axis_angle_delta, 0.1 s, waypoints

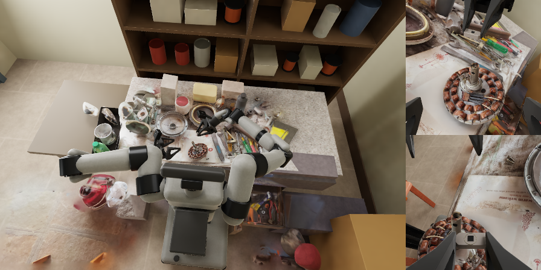R 376 17 142, -43 72 -54, 90 31 -31, 25. L 296 135 138, 44 -86 -24, -74 -50 45, 89. Camera -199 -32 1178, 48 2 -88, 7 -100 2

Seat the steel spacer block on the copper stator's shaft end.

right position: -1.6 0.6 -0.2; rotation: -0.49 0.84 0.22 5.5; gripper: 0.0
left position: 0.0 0.1 0.0; rotation: 0.37 -0.46 -0.81 0.5; gripper: 8.9
